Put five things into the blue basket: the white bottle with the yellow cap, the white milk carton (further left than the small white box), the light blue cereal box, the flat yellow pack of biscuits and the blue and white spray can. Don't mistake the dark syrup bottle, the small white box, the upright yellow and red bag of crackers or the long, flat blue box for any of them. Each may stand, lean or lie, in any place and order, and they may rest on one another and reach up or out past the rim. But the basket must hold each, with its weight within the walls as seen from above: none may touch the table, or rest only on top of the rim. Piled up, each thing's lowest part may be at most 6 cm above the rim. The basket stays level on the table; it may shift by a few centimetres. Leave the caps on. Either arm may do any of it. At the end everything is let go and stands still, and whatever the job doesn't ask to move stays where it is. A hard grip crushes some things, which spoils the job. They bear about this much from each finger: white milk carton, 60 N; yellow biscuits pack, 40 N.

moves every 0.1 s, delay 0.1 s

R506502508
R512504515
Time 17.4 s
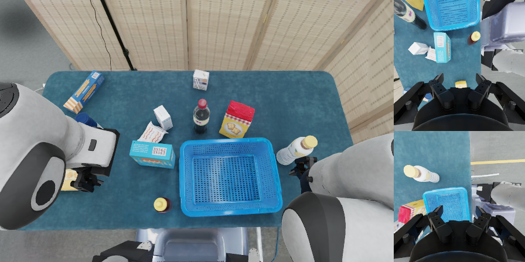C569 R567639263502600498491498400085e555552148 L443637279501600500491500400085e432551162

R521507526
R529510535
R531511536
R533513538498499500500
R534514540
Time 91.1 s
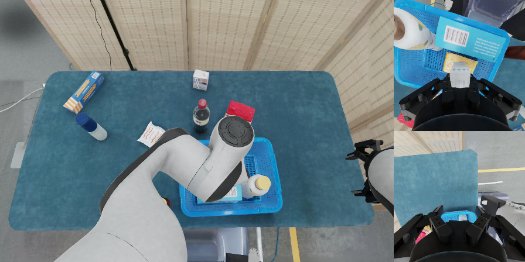C569 R609640274500600500492500400084e561545169 L521676287500600500405500468036e460548208

L500516499
L502513498
L502512497
L502512497
L502513497
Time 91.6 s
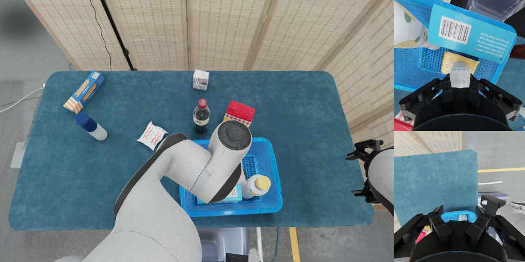C569 R609640274500600500492500400084e561545169 L521680288499600501405499468036e466550208

L502513497
L502510497
L502507496
L502504496
L502503496
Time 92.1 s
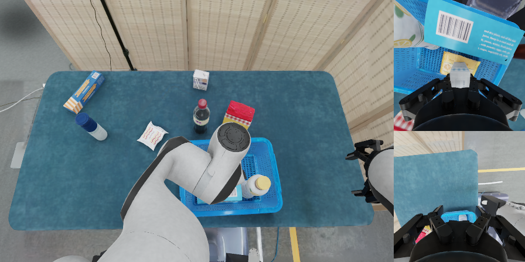C569 R609640274500600500492500400084e561545169 L521683288499600501405499469036e468551208

L502503496
L502503496
L502503496
L502503496
L502502496
L501502496
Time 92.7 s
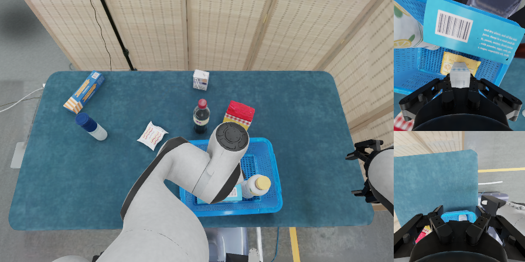C569 R609640274500600500492500400084e561545169 L521684288500600500405500470036e468552209

L501501496
L501501496
L501500496
L501500496
L500500497
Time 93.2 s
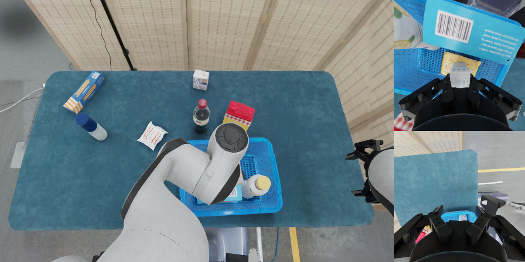C569 R609640274500600500492500400084e561545169 L521684288500600501405500470036e468552209

L500500497
L500500497
L499500497499500500534
L499500497499500500534
L499500498499500500534
L499499500500500501527
L498497504500500500518
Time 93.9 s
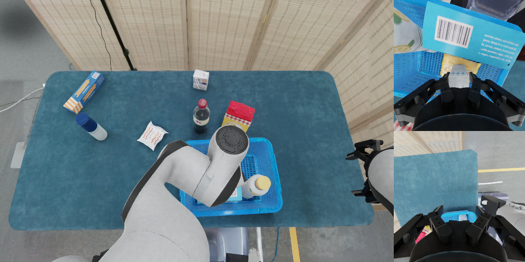C569 R609640274500600500492500400084e561545169 L522685286500600500405500470056e468551209

L499496505501500500510
L498497505
L498497505
L498498504
L499499503
